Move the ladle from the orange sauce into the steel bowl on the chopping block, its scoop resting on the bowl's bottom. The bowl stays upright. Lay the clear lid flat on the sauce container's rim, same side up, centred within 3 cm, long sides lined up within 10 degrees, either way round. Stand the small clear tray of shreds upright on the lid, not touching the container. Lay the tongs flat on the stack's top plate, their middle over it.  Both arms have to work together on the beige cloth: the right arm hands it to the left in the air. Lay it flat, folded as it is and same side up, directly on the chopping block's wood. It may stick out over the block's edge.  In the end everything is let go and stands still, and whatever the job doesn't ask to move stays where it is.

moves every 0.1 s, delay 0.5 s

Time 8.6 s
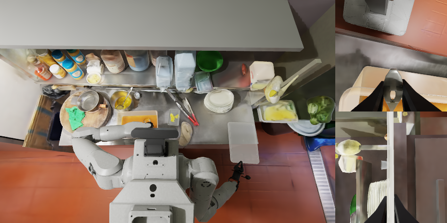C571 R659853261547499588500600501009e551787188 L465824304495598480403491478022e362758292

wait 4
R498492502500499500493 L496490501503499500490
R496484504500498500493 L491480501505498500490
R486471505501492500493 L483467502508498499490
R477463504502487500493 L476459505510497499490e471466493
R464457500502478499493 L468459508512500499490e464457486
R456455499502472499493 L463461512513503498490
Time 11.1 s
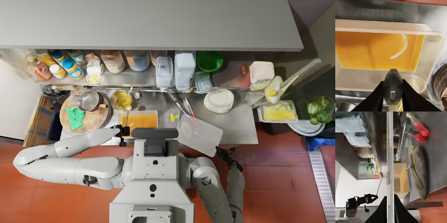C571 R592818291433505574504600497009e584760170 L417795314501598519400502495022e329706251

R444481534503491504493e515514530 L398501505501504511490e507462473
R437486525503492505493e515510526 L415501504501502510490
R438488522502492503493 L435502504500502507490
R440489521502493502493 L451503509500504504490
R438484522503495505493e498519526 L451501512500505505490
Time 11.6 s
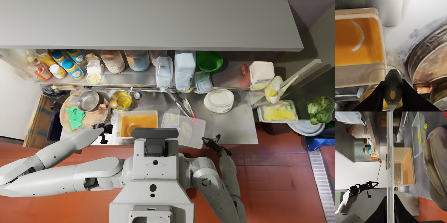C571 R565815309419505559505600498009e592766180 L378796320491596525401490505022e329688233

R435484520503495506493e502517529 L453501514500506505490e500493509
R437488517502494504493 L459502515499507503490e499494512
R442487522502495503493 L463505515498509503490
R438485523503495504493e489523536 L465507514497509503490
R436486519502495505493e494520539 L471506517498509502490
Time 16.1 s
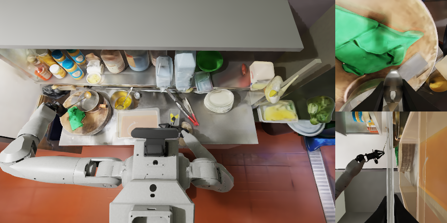C571 R482816332406500534500600500009e591789226 L293801359487595527430472566022e329691257

R499507499 L499518494e502493515
R499504499 L498515491e502487515
R499503499 L498509491497500501490e502488512
R499502499 L499502497
R499502499 L500498502
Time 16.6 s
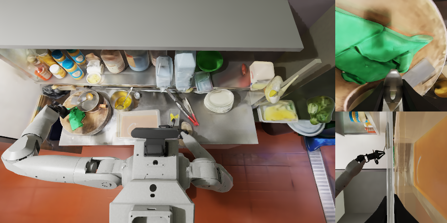C571 R482823330406500534500600500009e590789225 L294808359488595528430472566022e329694259

R499502499 L501498502
R500502499
hold
hold
hold
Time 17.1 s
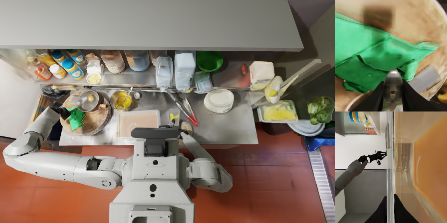C571 R482823330406499535499600500009e589789225 L293812356488596526430473566022e329693262

hold
R500501499500500500537 L499500500500500500521
R500501500500500500537 L500500500500500500521
R500500500500500500529 L500501499500500500518
R500500500500500500509
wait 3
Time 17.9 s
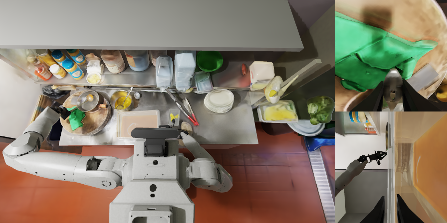C571 R482823330406499534499600500036e589789225 L293812357487596527430472566039e329693262

hold
hold
hold
hold
R506500498500500500495 L501493498
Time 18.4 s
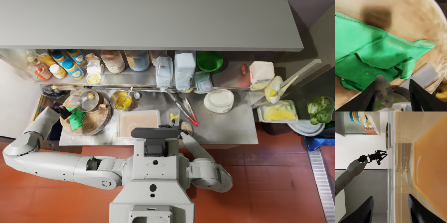C571 R482823330406499534499600500043e590789225 L293812357487596527430472565041e329691262

R513501495500500500495 L502486497
R522502492 L504474499e505461511
R530504490501499498500 L507464504501500499500e508447518
R534502490506497493500 L513455504500499496500e511442517
R536499491510496488500 L519452503500497493500e511447509
R535494494515494483500 L534460503499495487500
R534493495519492479500 L545472499497492482500
R531491496520491477500 L553485494495489478500
R530491498520491478500 L554492489493489476500
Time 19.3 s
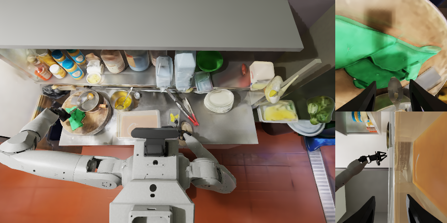C571 R491824327405501533502600504039e598784224 L295806351490597524427476564041e331681263

R529491498520491478500 L554492491494489476500
R529492498519491478500 L553492492495488477500
R529490498519492479500e529467506 L552491492495489477500
R528491498520492479500e527466504 L552491493495489477500e499500496
R527493496519492479500 L550492493495489478500e499501497
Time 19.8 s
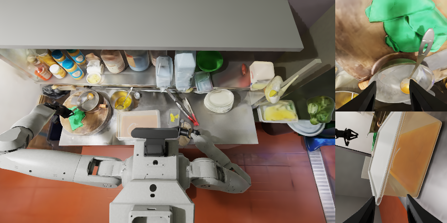C571 R506821324406525524532587536039e615771226 L317793349518597518415507552041e333668263

R525494492517491479500 L549493491494490478500
R526493495517492480500 L548494489493490479500
R525493496517492481500 L549491494495490479500
R522496495515491483500 L550491492495491478500
R519498494513489484500 L548492492495491479500
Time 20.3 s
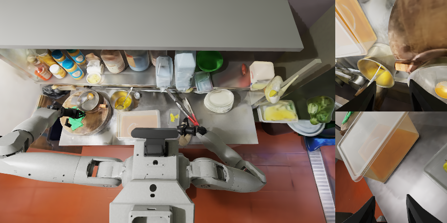C571 R520817324418551525553551568039e630754230 L343789345553583518417547531041e332669259

R516502494511489485500 L548493492495490479500
R513504493510488487500 L549492492495490478500e495518487
R510506493508487489500 L550491491494490477500e495521486
R509506495508487489500 L552490493495490477500
R507507495507487490500 L547490495496491480500
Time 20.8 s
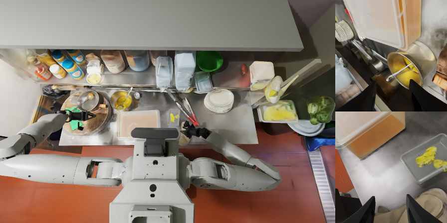C571 R531814322433567531551511585039e639739234 L366785340576561522436576511041e331672256

R505508493505486491500 L539492495497493483500
R504510493505486492500 L521497496498496491500
R504510496505486492500 L507500498499499497500
R504510495505486492500 Le499506493
R504510496505487492500 Le499506492
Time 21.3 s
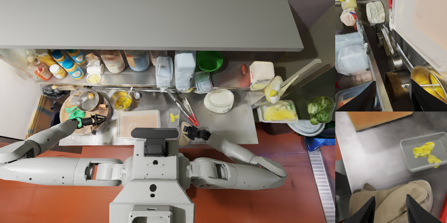C571 R536818317441576527530489595039e642732237 L390781336589531533469595493041e329679251

R503510495505487492500 L499497503
R503510495504487492500 L501497504
R503510495504486492500
R503510496505486492500 L499502498
R503510496505487492500
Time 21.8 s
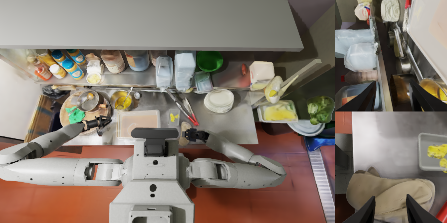C571 R537824312447583519502479598039e642733238 L395781334590525535477597489041e329682250

R503510495504487493500 Le499505493
R503510495504486493500 Le499506492
R504511495505486492500 L501497503
R504511495505486491500 L502497503
R503511494505486492500
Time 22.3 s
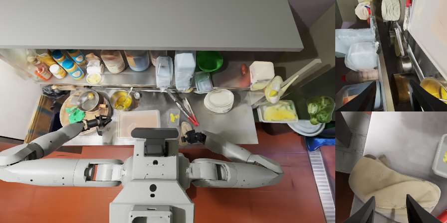C571 R539830308457589513474474593039e640736240 L396780335590525536478597490041e328684249

R502511494505485492500 L500503497
R504512493505485491500 L500502498
R503512493504485491500
R503511494504486492500
R502510496505487493500 Le500505494
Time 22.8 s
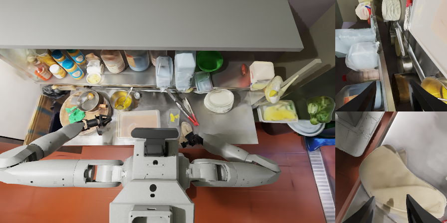C571 R541836304467594510447473580039e639739240 L396779336590524536478597491041e328685247

R503510496504488493500 Le499505494
R501506497502493496500 L501499502
L501498502
R500499502
R501499502 L499502498
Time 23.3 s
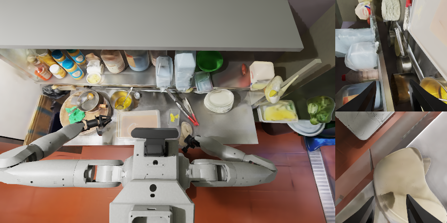C571 R543842300479597511424477561039e637743241 L395780335590525536477597490041e328685247

R501500502
Re499503497
hold
hold
R499502495
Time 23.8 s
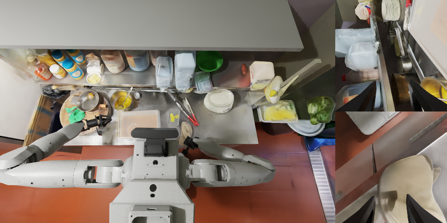C571 R543844298482598511420479556039e637744241 L396780335590525536477597490041e328686246

hold
hold
hold
hold
hold
